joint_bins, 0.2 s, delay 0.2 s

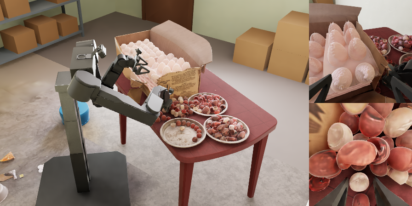R joints -59 3 87 -74 -65 -26 66, 457 106 22, 17 21 -96, 71 -70 -3, 41. L joints 6 -8 6 142 9 2 -80, 360 240 264, 93 1 -37, 0 -100 -1, 99. Camera 172 -1542 1217, 11 82 -56, 99 -13 0

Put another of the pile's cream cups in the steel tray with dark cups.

128 128 128 128 128 128 128 66 128 128 128 128 128 128 128 253
